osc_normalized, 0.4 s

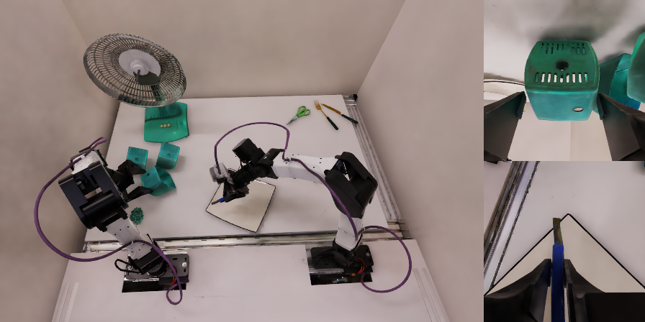R 202 76 106, -27 76 -59, 95 33 -1, 13. L 290 375 83, 18 -39 -90, 90 43 0, 81. Camera -210 42 964, 55 -3 -84, -5 -100 0

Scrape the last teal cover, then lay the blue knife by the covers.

[0.146, 0.296, -0.018, 0.011, -0.009, -0.004, 1.00, -0.037, 0.097, 0.292, 0.188, 0.090, 0.045, -1.00]
